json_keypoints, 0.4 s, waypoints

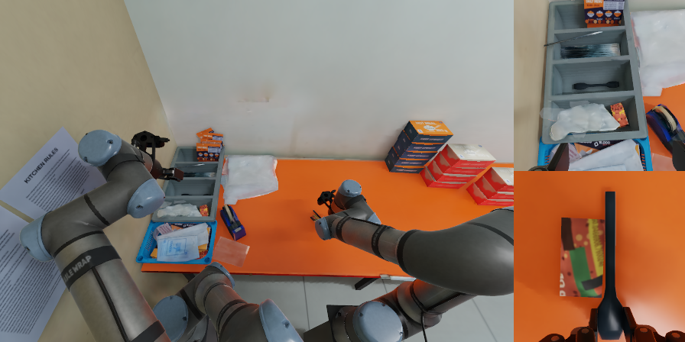R 411 -300 16, 0 0 -100, 57 -82 0, 26. L 374 361 409, 46 -3 -89, -2 -100 2, 88. Camera -80 46 975, 66 1 -75, 2 -100 0
{"right": {"points": [411.4, -299.7, 136.5, 398.1, -281.0, 16.5, 424.4, -318.5, 16.5]}, "left": {"points": [319.1, 364.9, 515.3, 372.6, 307.6, 409.8, 375.1, 415.0, 407.5]}}

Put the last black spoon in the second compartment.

{"right": {"points": [410.5, -300.4, 168.4, 404.6, -292.4, 48.4, 416.0, -308.8, 48.4]}, "left": {"points": [319.1, 364.9, 515.3, 372.6, 307.5, 409.8, 375.1, 415.1, 407.5]}}
